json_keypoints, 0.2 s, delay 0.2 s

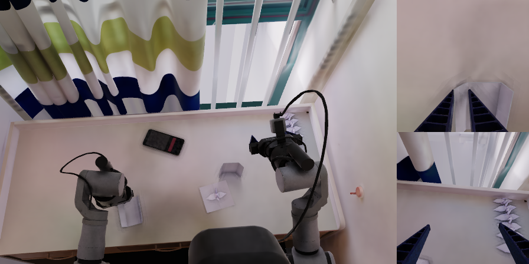R 535 -227 192, 80 11 -59, 13 -99 1, 103. L 384 303 17, 10 2 -99, 22 -98 1, 23. Camera 41 34 1228, 45 -2 -89, -7 -100 -1
{"right": {"points": [438.3, -240.0, 262.6, 526.6, -166.3, 192.1, 543.1, -288.6, 192.8]}, "left": {"points": [371.2, 300.5, 136.4, 388.3, 281.6, 17.1, 378.9, 323.7, 16.9]}}

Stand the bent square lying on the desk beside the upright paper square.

{"left": {"points": [368.4, 295.3, 153.0, 388.7, 289.3, 34.4, 384.4, 308.8, 34.4]}}
